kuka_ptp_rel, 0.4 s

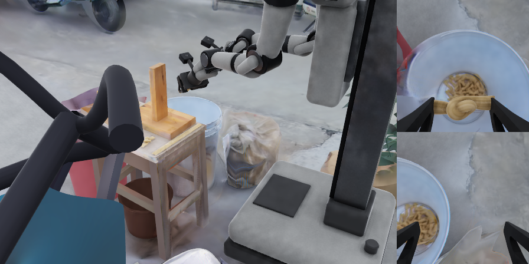R joints 6 15 -1 -98 -1 40 0, 585 -274 51, 73 -12 -67, 4 -98 22, 89. L joints -2 -15 -23 -67 -11 34 -2, 585 -94 28, 61 -34 -72, -48 -88 0, 57. Torso joints 398. Base. Camera -200 1161 691, 44 -75 -50, -86 -50 0

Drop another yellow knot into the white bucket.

L: PTP_REL {A1 0.06, A2 0.00, A3 0.12, A4 0.00, A5 -0.16, A6 -0.70, A7 -0.22}
L: GRIP(77.9)
